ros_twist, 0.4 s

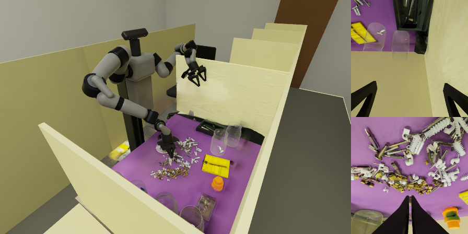R 410 -243 77, 33 -16 -93, 47 88 1, 3. L 360 172 343, 57 3 -82, -2 100 3, 89. Camera 785 -761 769, -46 69 -56, 83 56 0

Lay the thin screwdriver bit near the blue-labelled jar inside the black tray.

right_twist: {linear: {x: 0.033, y: 0.278, z: 0.006}, angular: {x: 0.17, y: 0.02, z: 0.19}}
right_gripper: {position: 0.000}
left_twist: {linear: {x: 0.000, y: 0.000, z: 0.000}, angular: {x: 0.00, y: 0.00, z: 0.00}}
left_gripper: {position: 0.089}
